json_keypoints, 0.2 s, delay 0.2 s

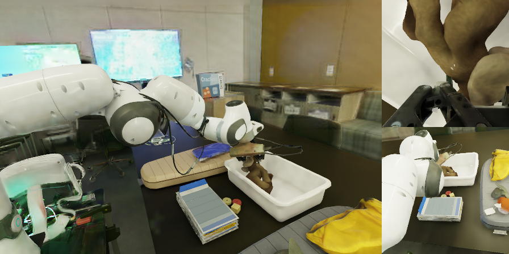R 853 192 94, 38 10 -92, -70 68 -21, 51. Camera 299 -452 546, 34 89 -29, 92 -38 -7
{"arm": {"points": [807.1, 180.3, 204.1, 877.7, 168.1, 101.4, 827.8, 216.9, 86.2]}}

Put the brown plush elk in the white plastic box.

{"arm": {"points": [811.9, 184.1, 183.9, 872.1, 183.9, 78.9, 849.1, 205.9, 70.8]}}
